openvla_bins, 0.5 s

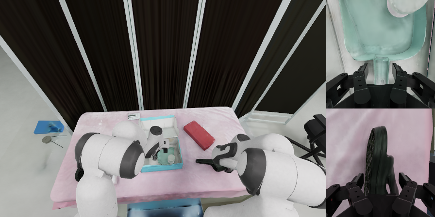R 403 370 1033, -1 67 74, -6 74 -67, 68. L -60 327 1119, -7 63 77, 1 77 -63, 47. Camera 1090, 0 -67 -75

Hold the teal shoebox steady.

128 101 99 128 128 128 203 128 120 119 128 128 128 139
